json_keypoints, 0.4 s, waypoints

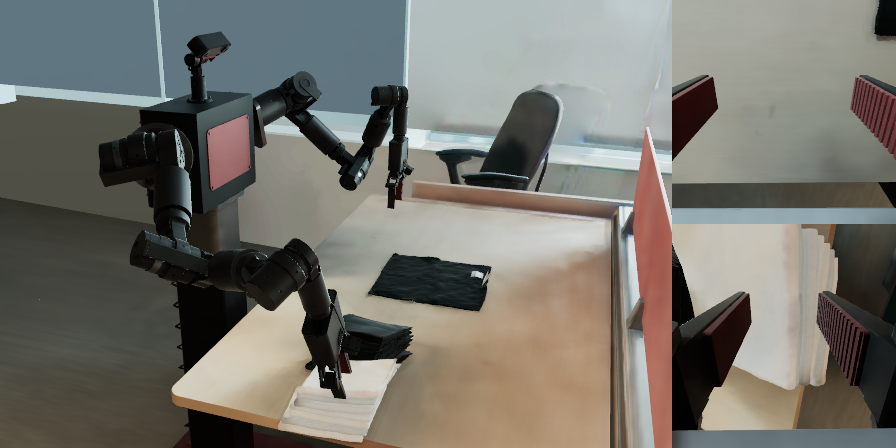R 554 -591 133, 3 46 -89, 11 -88 -45, 46. L 365 463 131, -3 -2 -100, 2 -100 2, 86. Camera 936 -1677 868, -32 88 -34, 94 34 0
{"right": {"points": [551.3, -645.6, 239.1, 550.8, -561.4, 147.5, 558.0, -619.7, 117.6]}, "left": {"points": [369.1, 464.8, 250.9, 366.2, 409.8, 131.9, 364.5, 515.4, 130.0]}}

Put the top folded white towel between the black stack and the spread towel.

{"right": {"points": [539.7, -636.5, 223.1, 538.7, -558.1, 128.4, 544.3, -604.9, 104.4]}, "left": {"points": [368.9, 464.9, 251.0, 366.0, 410.0, 132.0, 364.4, 515.5, 130.2]}}
